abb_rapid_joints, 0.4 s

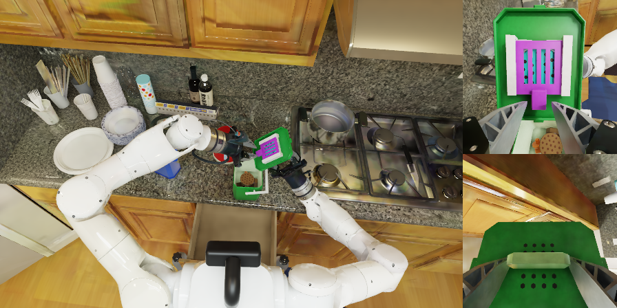R joints -49 -24 18 -93 159 42 60, 479 -145 264, 46 64 61, 2 69 -73, 64. L joints -39 -49 27 -97 -89 25 -35, 466 -72 275, 22 -77 -60, -97 -15 -17, 30. Camera -104 6 1113, 55 1 -83, 3 -100 1
T_ROB_R: MoveAbsJ [-49.1,-24.5,17.9,-93.4,159.1,42.2,59.6], vmax, fine, tool0;
T_ROB_R: g_MoveTo 63.9;
T_ROB_L: MoveAbsJ [-39.3,-49.0,27.2,-96.7,-89.2,24.7,-34.6], vmax, fine, tool0;
T_ROB_L: g_MoveTo 29.6;

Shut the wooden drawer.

T_ROB_R: MoveAbsJ [-48.4,-24.8,18.2,-91.7,156.9,43.3,59.9], vmax, fine, tool0;
T_ROB_R: g_MoveTo 22.6;
T_ROB_L: MoveAbsJ [-43.4,-43.8,29.7,-98.0,-84.7,27.0,-44.6], vmax, fine, tool0;
T_ROB_L: g_MoveTo 30.4;
